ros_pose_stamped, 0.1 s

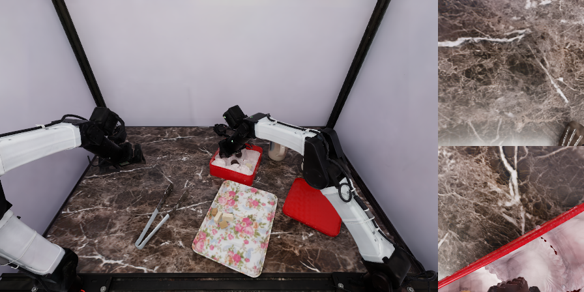R 474 -10 60, 32 40 -86, 63 -77 -13, 23. L 347 322 123, 39 -19 -90, 13 -96 26, 95. Camera -171 11 658, 76 0 -65, 0 -100 0
right_pose: {position: {x: 0.4742, y: -0.0105, z: 0.0604}, orientation: {x: -0.913, y: -0.308, z: -0.226, w: 0.145}}
right_gripper: {position: 0.0225}
left_pose: {position: {x: 0.3471, y: 0.3222, z: 0.1234}, orientation: {x: 0.971, y: 0.090, z: 0.188, w: 0.114}}
left_gripper: {position: 0.0954}

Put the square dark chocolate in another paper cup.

right_pose: {position: {x: 0.4809, y: -0.0079, z: 0.0532}, orientation: {x: -0.911, y: -0.306, z: -0.236, w: 0.143}}
right_gripper: {position: 0.0112}
left_pose: {position: {x: 0.3472, y: 0.3222, z: 0.1237}, orientation: {x: 0.971, y: 0.090, z: 0.189, w: 0.115}}
